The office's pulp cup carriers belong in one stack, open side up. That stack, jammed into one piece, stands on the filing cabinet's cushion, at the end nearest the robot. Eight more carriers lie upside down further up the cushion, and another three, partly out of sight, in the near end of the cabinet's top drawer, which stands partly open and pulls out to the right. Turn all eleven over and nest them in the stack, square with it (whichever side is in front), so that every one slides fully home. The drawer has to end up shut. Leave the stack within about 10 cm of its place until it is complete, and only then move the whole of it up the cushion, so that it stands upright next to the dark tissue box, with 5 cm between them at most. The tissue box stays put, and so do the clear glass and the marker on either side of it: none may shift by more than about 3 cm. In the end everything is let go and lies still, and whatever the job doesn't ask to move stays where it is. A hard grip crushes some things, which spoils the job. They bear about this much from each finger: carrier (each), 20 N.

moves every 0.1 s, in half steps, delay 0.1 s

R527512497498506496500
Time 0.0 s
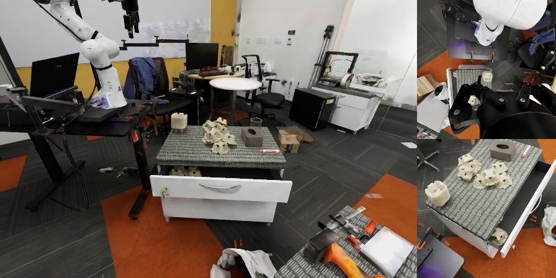C528 R402495528486595529503471596088e302441548

R555524493496510495500
R581534492494516494500
R568528496496514495500
R568536498496514495500
R572544500497516494500
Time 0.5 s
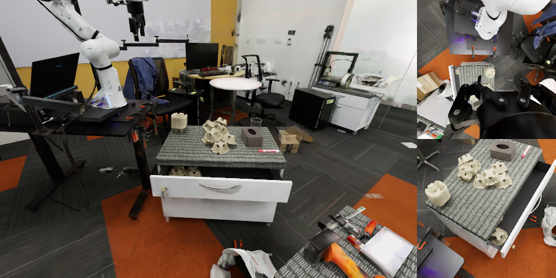C528 R412500526491596526508474596088e306438547

R577554499495518492500
R559544502497516494500
R559548502497516494500
R563552500496518491500
R570560499496520491500
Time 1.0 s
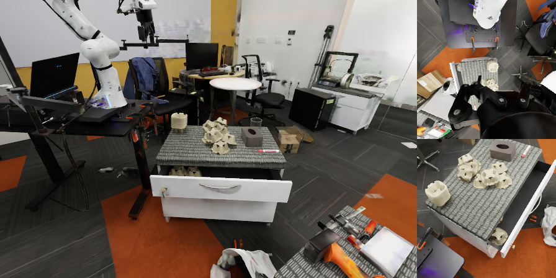C528 R424510525497597524515477596088e312435547

R553548501497516494500
R553552501497516494500
R558556500495518492500
R567564497494520490500
R551552500497516494500
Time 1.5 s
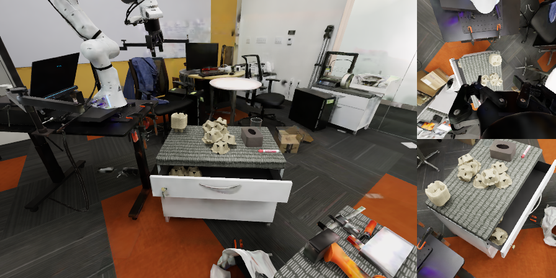C528 R434520524504598520524480595088e319433546

R552556498497516494500
R556558496495516492500
R563568495496518491500
R549554499497516494500
R549558499497516494500
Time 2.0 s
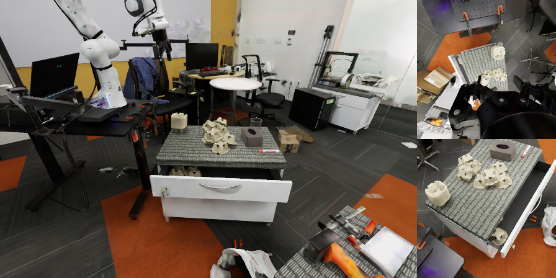C528 R444532523509598516531482593088e327430545

R555560497495518492500
R562568497496520491500
R549554499497516494500
R550560497497516494500
R555562497495516492500
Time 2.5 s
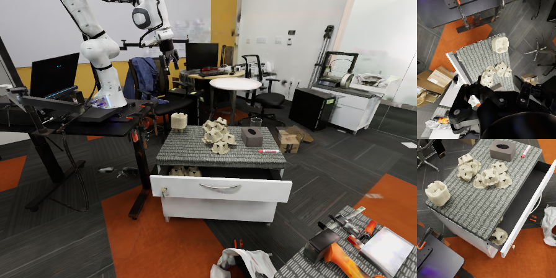C528 R452543522514598512539484591088e339429544

R562570497496518491500
R548558501497514494500
R551562500497516494500
R556564500496518491500
R563570500496518491500
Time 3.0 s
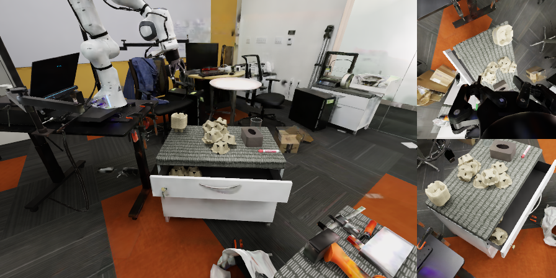C528 R461554520520598506546485587088e352429543

R550556502497514494500
R554560499497516494500
R562562497496518491500
R570570495496518491500
R558556500497514494500
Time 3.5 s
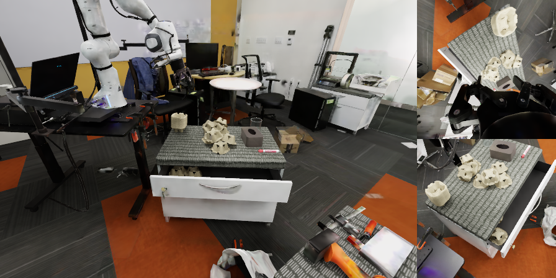C528 R469566520524597501554486583088e365432541

R561562499497514494500
R565564496495516492500
R571572493494518490500
R557560494495514492500
R559564491494514494500
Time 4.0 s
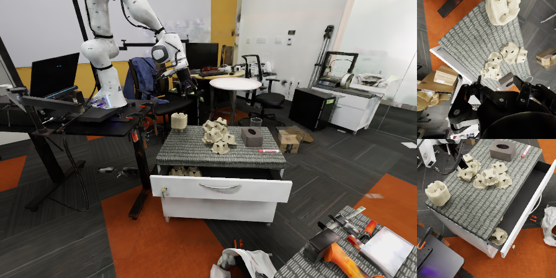C528 R477578520528596497561485578088e381437541

R562568485492514493500
R569574485492516490500
R558560488492512493500
R558566488492512493500
R562568485492514490500
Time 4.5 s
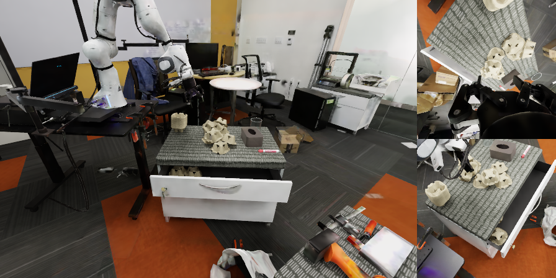C528 R485590519531595491567485573088e395446543

R566570486492516490500
R555560489493514491500
R553556489493514491500
R548548489493512491500
R544542489495512492500
